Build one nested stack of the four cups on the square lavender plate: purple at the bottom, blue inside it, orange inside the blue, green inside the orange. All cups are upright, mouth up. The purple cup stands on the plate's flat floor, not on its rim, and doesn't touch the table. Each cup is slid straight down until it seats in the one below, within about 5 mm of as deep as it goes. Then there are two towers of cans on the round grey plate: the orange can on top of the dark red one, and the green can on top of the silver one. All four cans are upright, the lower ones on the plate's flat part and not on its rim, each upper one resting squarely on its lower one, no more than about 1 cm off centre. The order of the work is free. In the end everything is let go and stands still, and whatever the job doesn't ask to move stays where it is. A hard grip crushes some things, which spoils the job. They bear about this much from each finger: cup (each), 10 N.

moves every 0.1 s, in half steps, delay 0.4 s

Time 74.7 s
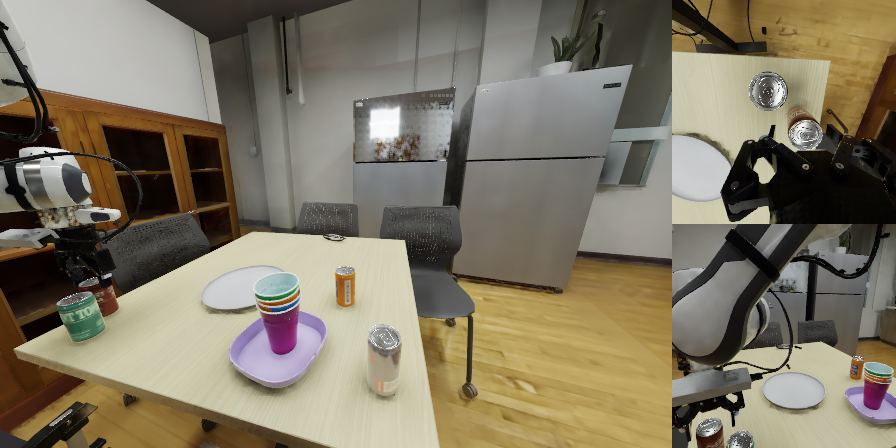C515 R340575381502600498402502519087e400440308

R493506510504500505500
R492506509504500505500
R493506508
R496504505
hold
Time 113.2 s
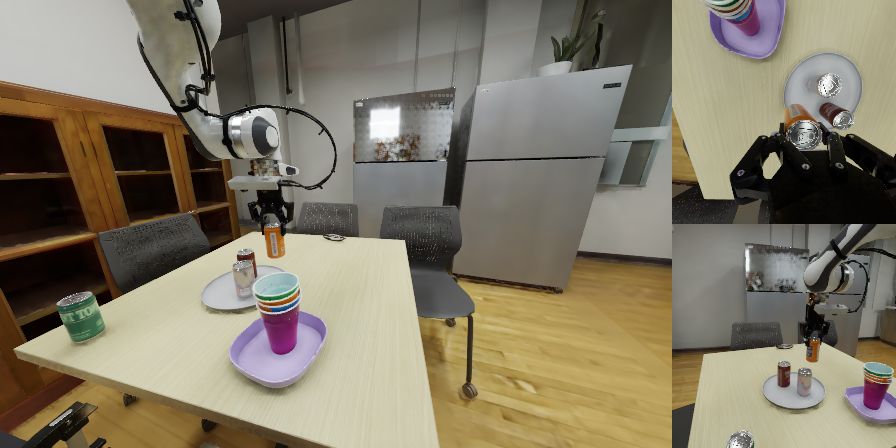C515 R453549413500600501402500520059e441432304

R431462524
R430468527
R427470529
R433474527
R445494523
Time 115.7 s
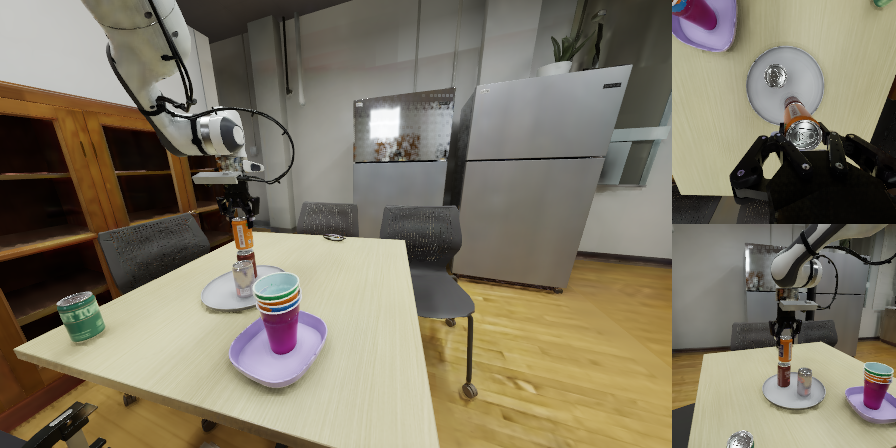C515 R425547424500600500402500520059e432439312

hold
hold
R499506498
R500512500
R500518500
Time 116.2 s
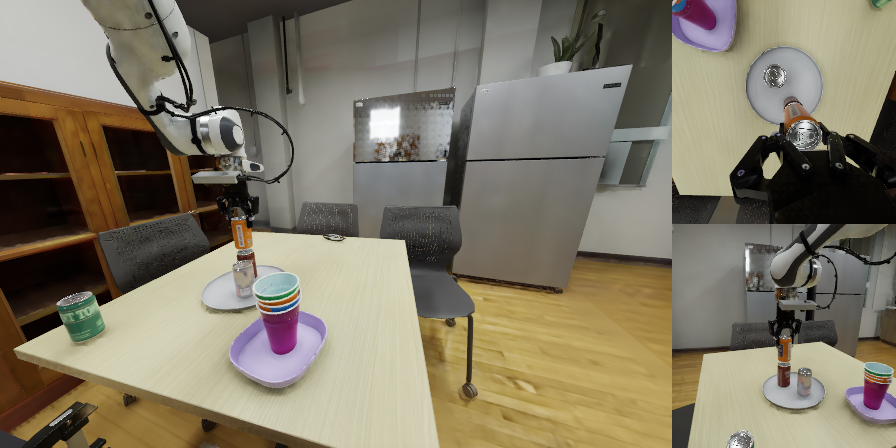C515 R424547424500600500402500520059e432439312

R500520500
R500522503
R501514504
R500508507
R500504507
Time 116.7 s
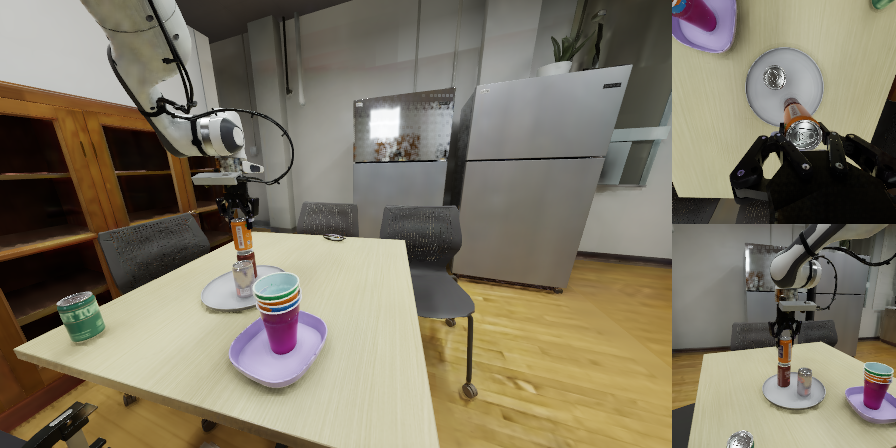C515 R424548424500600499402500520059e432440312

R500504507
R500504507
R500504507
R500504507
R502504506
R501504504
R501504502
R502504499
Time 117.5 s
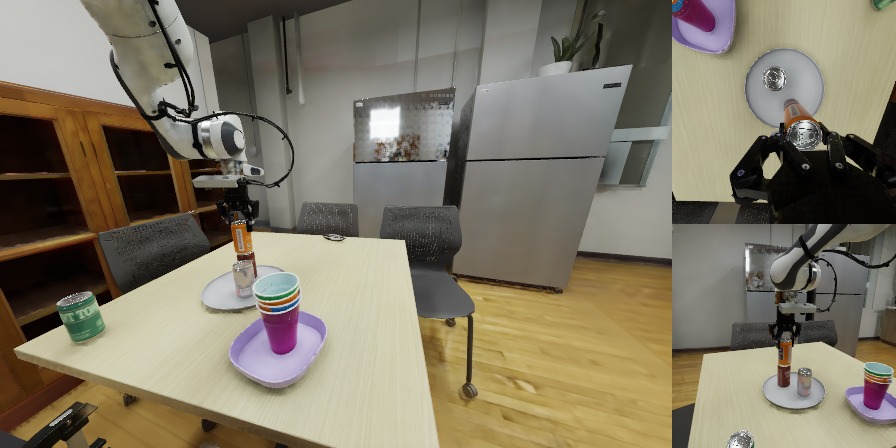C515 R424550424500600498402500520059e432441313

R502504499
R502504499
R502504499
R502504499
R502504499
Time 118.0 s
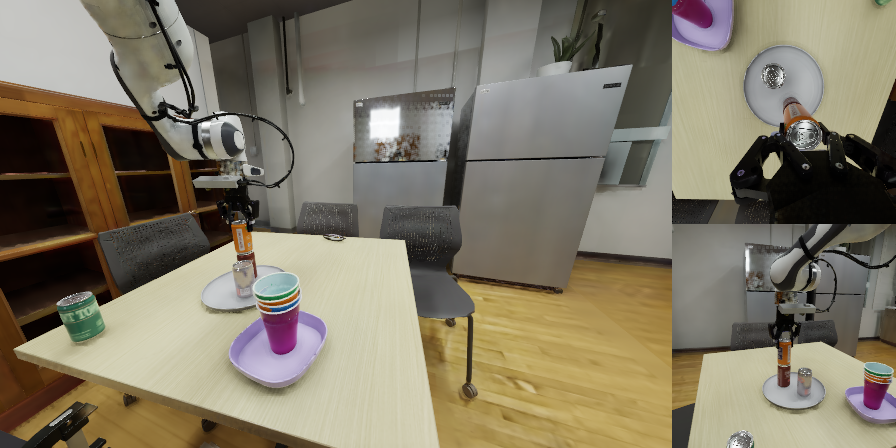C515 R424550424499600500402500520059e432441313

R500504497
R500504497
R500504497
R500504497
R500504497
R500504497
R500504497
R500504497499500498528
R500502497499500498528
R500500497499500498528
R499494498500500500520
R497464500500498500511
R497438500
R488402491
R479372481
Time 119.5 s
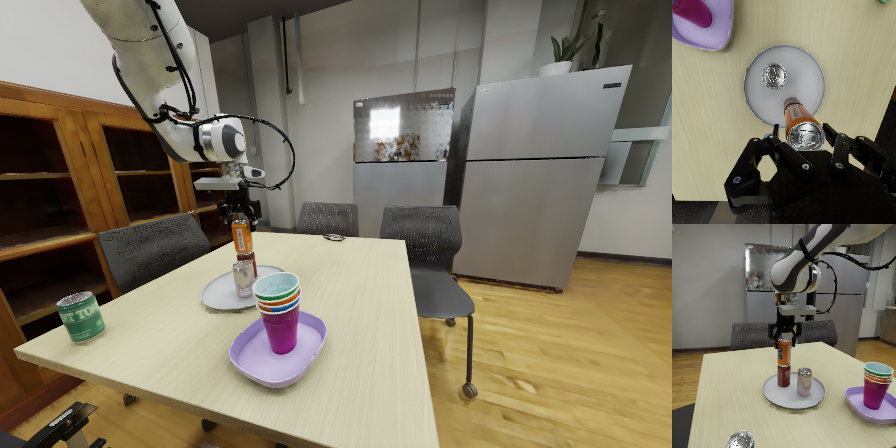C515 R425551424500600499402500520081e432441313

R455386456
R435410436
R427442422494500499500
R425472411492502499500
R425490409494504499500
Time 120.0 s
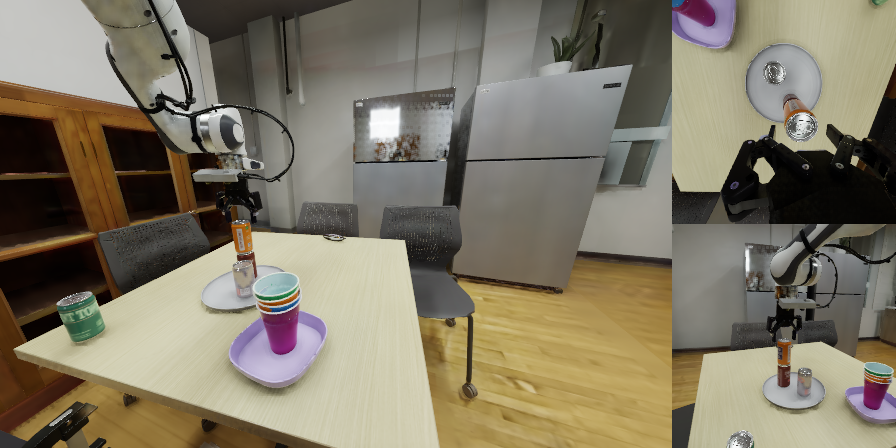C515 R424543426500600502402499519087e431438311

R427496415496506498500
R428500416
R426500416
R428498419
R428496419
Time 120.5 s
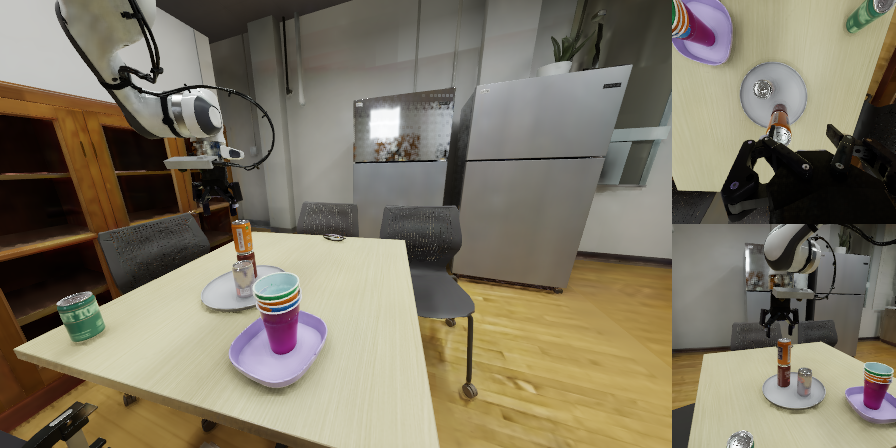C515 R413537418499600500402499517087e428431305

R428496419
R430494422
R430496422
R430496422
R431496424
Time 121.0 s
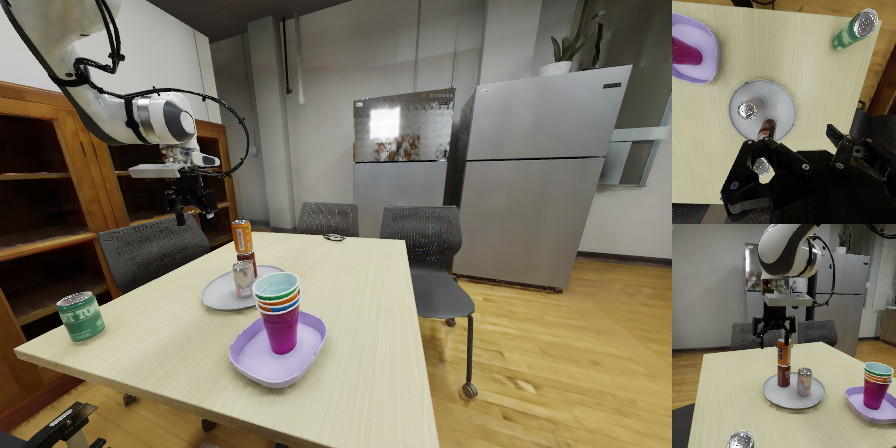C515 R398542405499600499402500518087e423426300

R431498424
R430498425
R431498427
R431498427
R431498427
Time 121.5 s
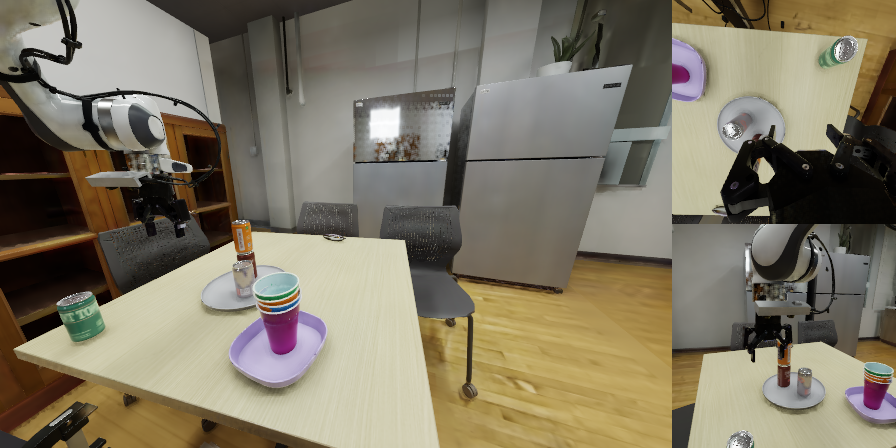C515 R384546393499600499402499519087e419422296

R433496430
R435496431
R435498431
R436498433
R437506435
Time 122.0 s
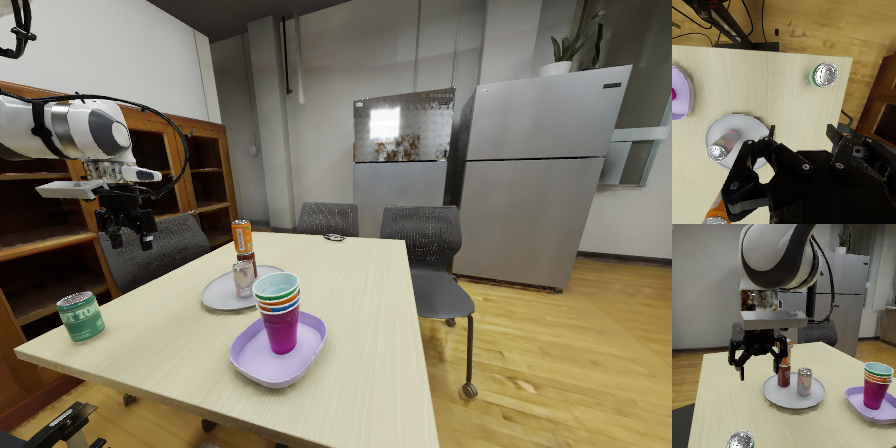C515 R370550381498600498402499519087e415421293

R439512438
R446514443
R460508460
R475516476
R486524488
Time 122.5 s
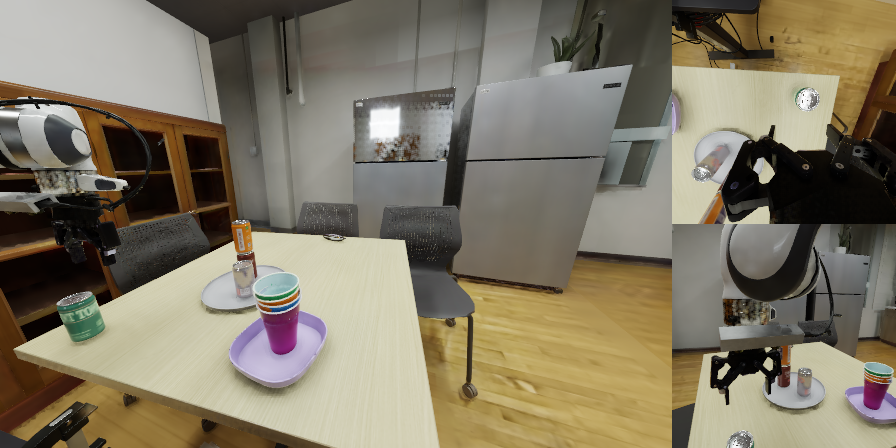C515 R357554370498600498402499519087e411420291

R491530494
R492530496
R492524499
R493518500
R493512500
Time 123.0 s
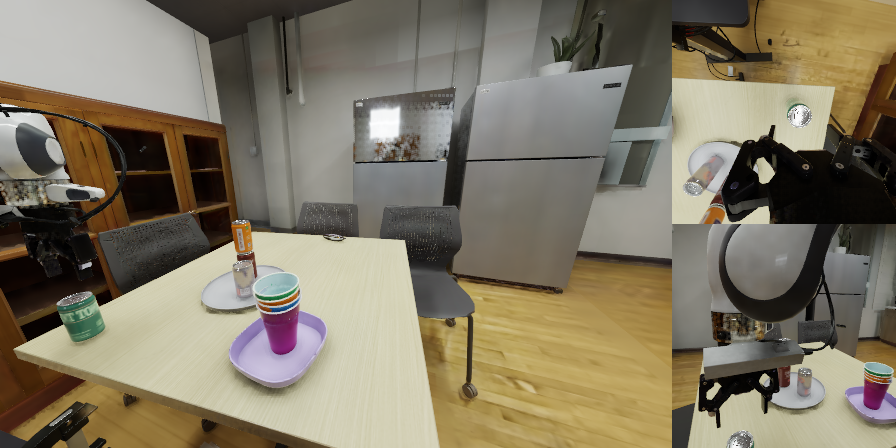C515 R351559363499600498402499519087e408421291

R491510502
R491510502
R491508502
R492502503
R492496503
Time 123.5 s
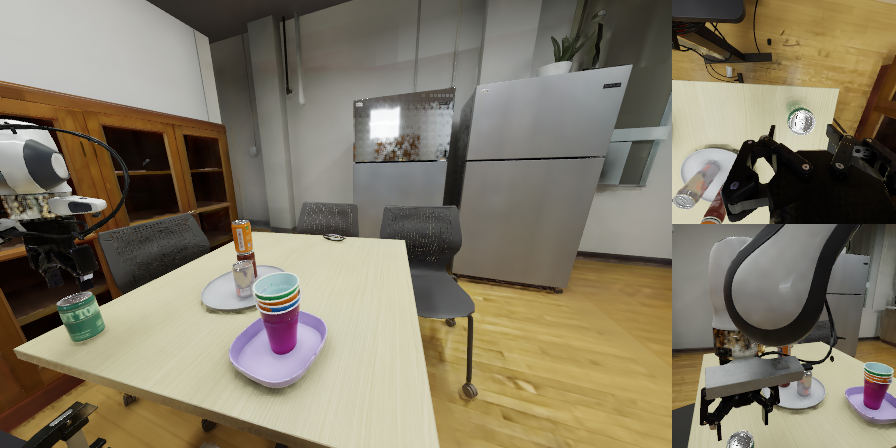C515 R351565363499600498402499519087e407423294

R494492505
R494490505
R494490505
R495490504
R497492502
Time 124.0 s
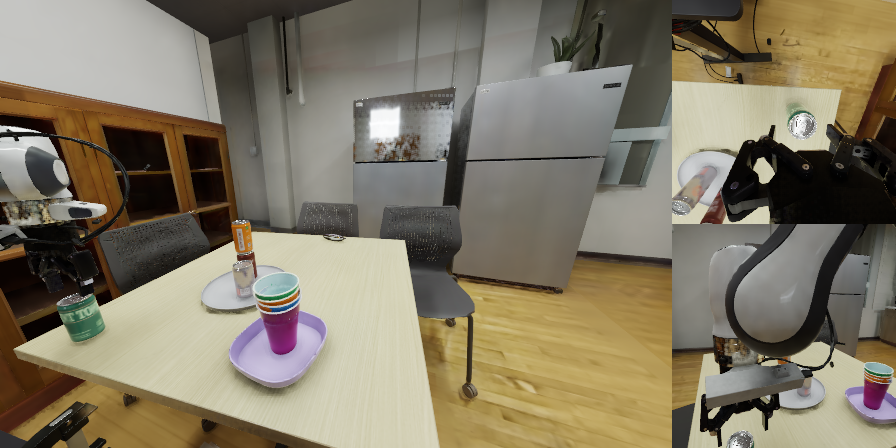C515 R351567362499600498402499519087e407424295

R500494500
R503496498
R505498496
R504498495
R504498495
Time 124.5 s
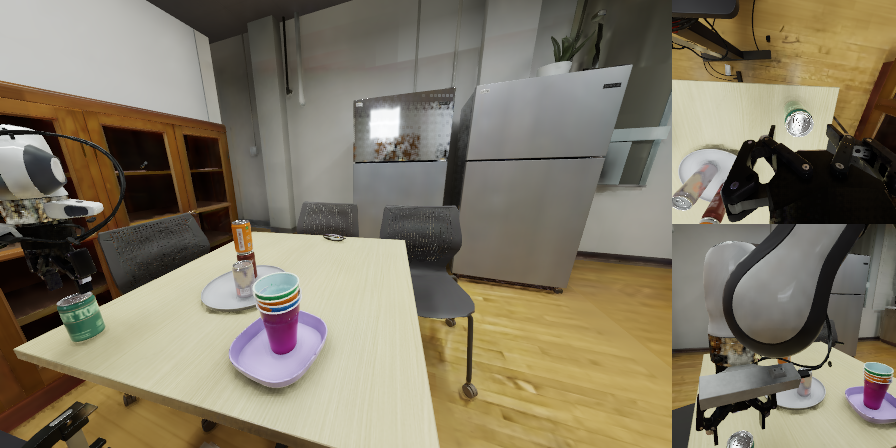C515 R349566363500600500402500520087e406424295

R503498498
hold
hold
hold
R497514500
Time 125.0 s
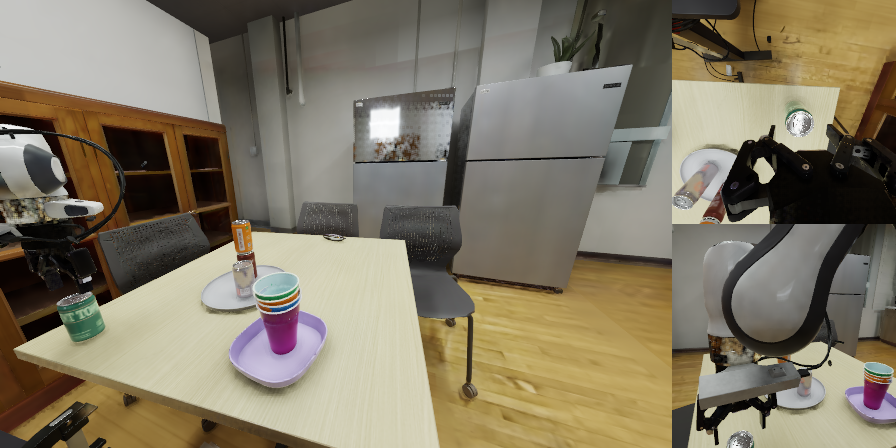C515 R350566363500600500402500520087e406424295

R497530500
R496540501
R496548501
R494548505
R492544509
R489542513
R489540513504500505500
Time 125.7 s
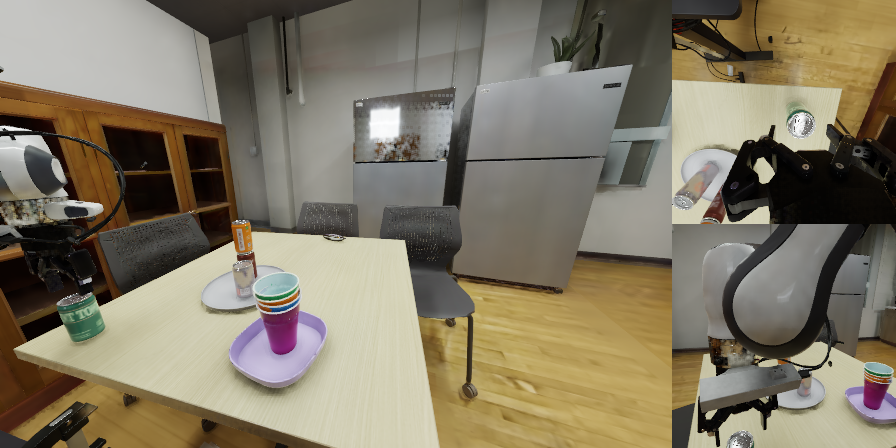C515 R350567363501600499402501520087e406425295

R491538512504500505500
R490538510504500505500
R491532512505500504500
R491528512505500504500
R491522512505500504500
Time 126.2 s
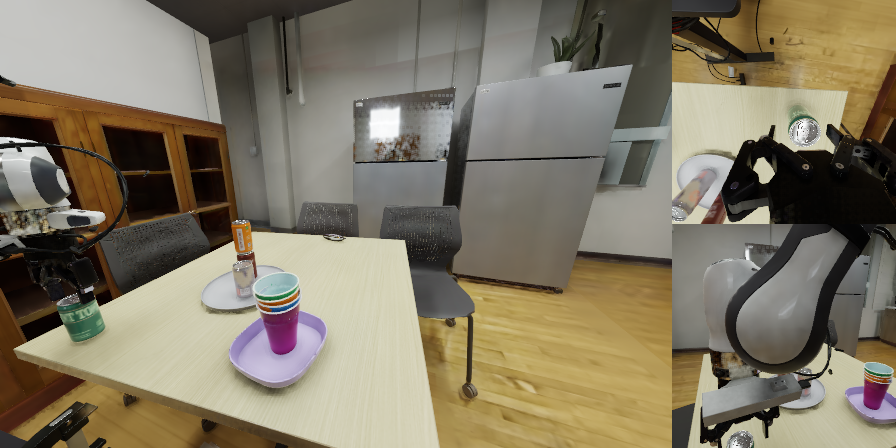C515 R351572361502600498402502519087e405427298

R491520512
R491518512
R491518512
R492516509
R495512506
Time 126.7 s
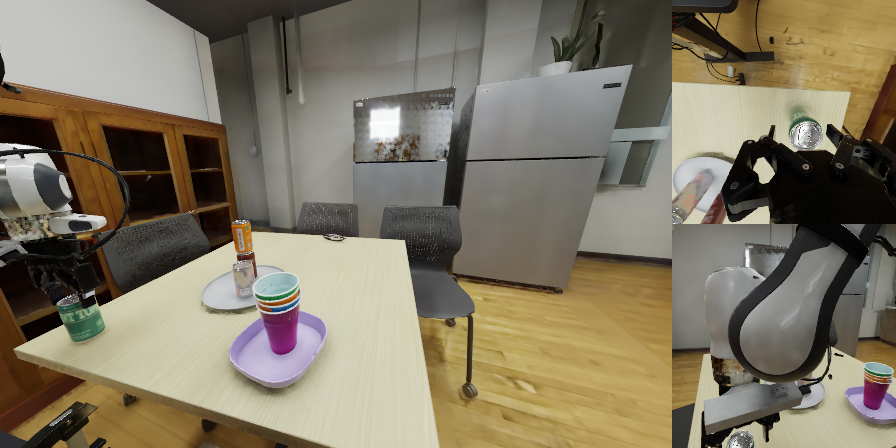C515 R351575361502600498402502519087e405428299

R495506504
hold
hold
hold
hold
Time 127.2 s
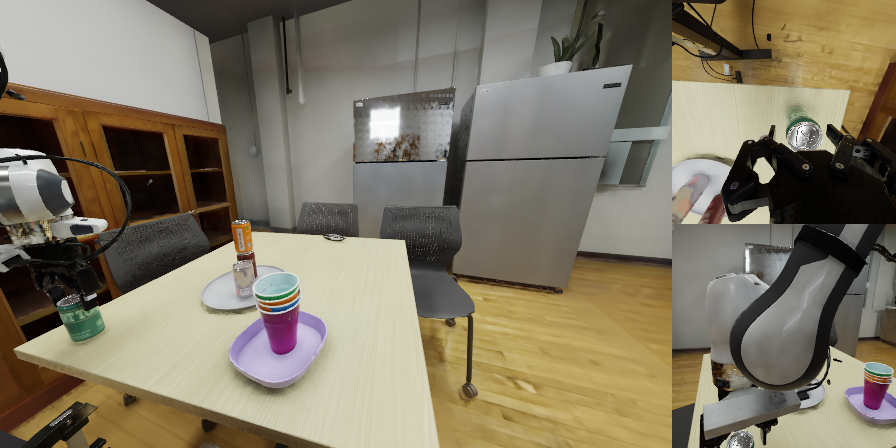C515 R350577362500600500402500519087e404430300

R503498498
R503498498
R503498498
R503498498
R503498498
R503498498
R503498498
R503498498
R503498498
R503498498
R503498498
R503498498
R503498498
R503498498500500500460
R503498498500500500460
R502498499500500500460
R502498499500500500460
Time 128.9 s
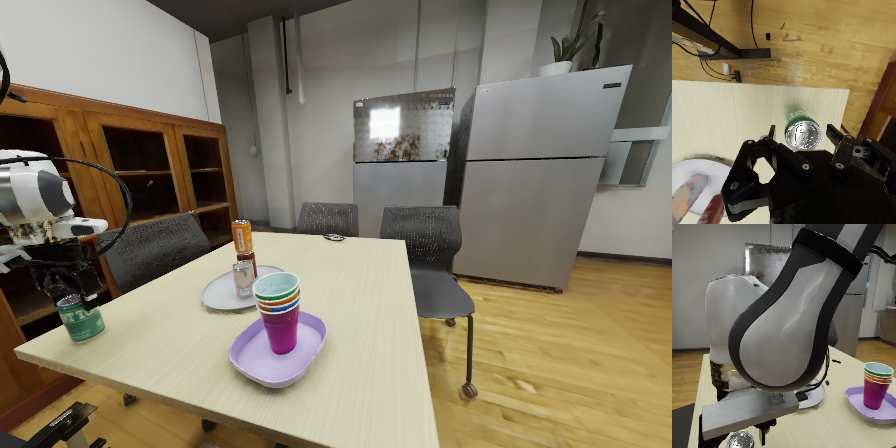C515 R349577363500600500402500519087e404430300

R500498500500500500460
R500498500500500500460
R500498500500500500460
R500498500500500500460
hold
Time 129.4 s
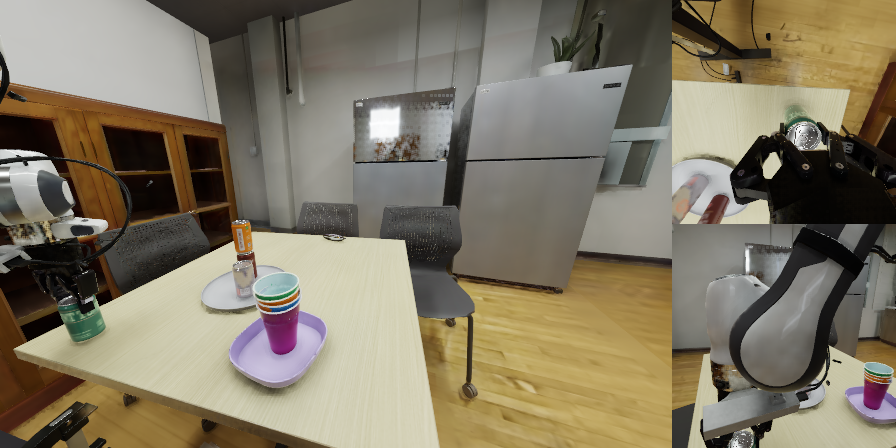C515 R349577363500600500402500519059e404430300

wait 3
R505472504
R512446506
R544426520
R573414528
R588424532
R593438531
R586452526495498504490
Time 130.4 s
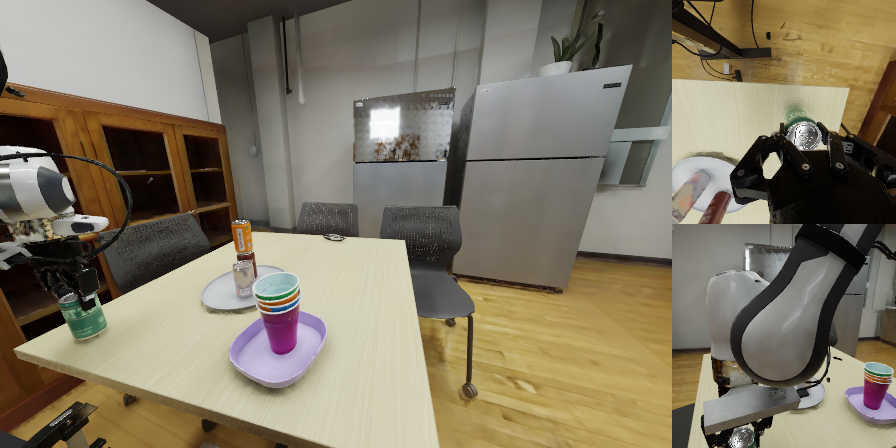C515 R351574364500600501402500520059e405428299

R551470512495498504490
R546474511495498504490
R546472516495496504490
R558466522495496504490
R544470520495496504490
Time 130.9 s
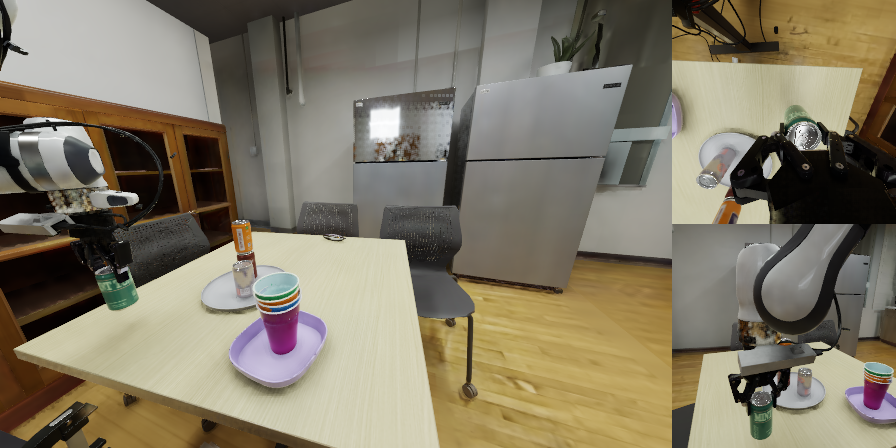C515 R368562372502600502402501521059e413422294

R549468523496498505490
R551466525496498505490
R560462531496498505490
R545470524495496504490
R549468529496496505490
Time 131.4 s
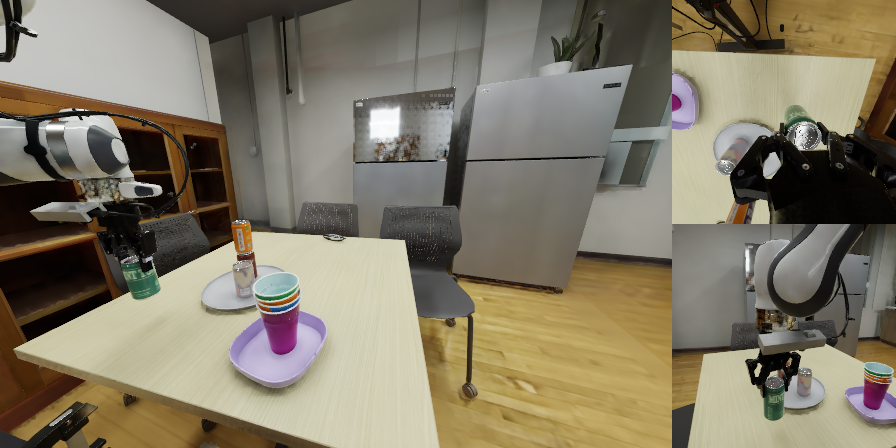C515 R379558376502600501402502521059e417419291

R549466533496496505490
R560462541496496505490
R545468534
R549468536
R550468538
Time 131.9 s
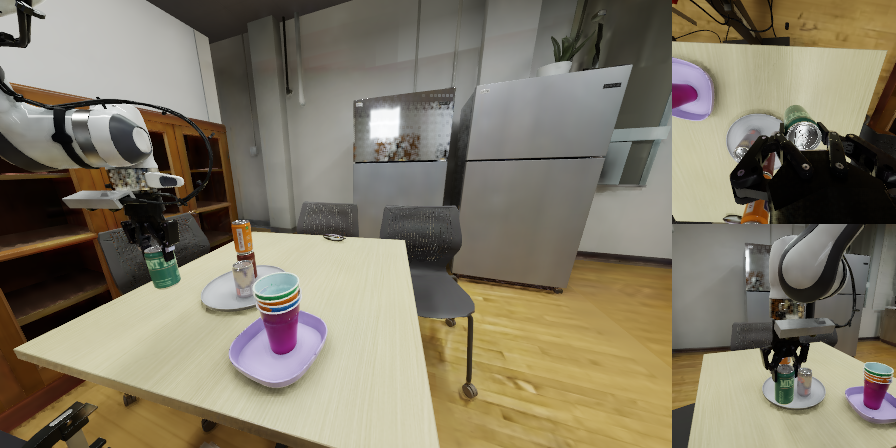C515 R391553379502600501402502521059e421418289

R560464541
R543470535
R547468537
R551468539
R560464545498498504490
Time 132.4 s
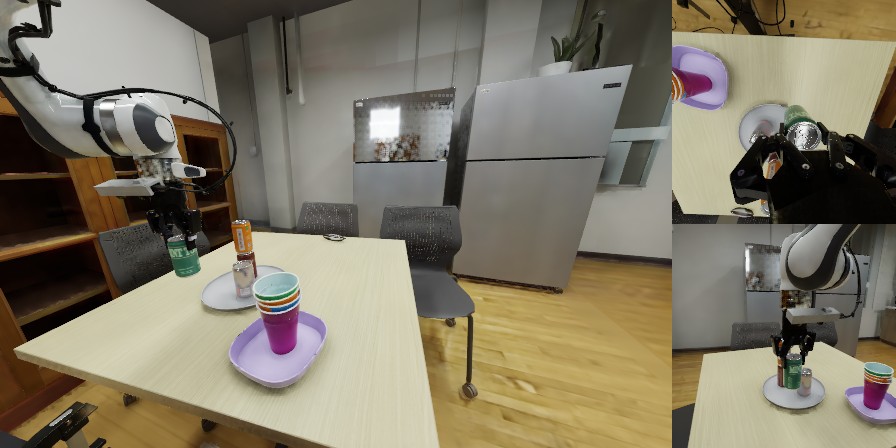C515 R403548385502600500402502520059e424417288

R544470537499498506490
R548474539498498507490
R551478539498496507490
R554478542498496507490
R548484542498496507490
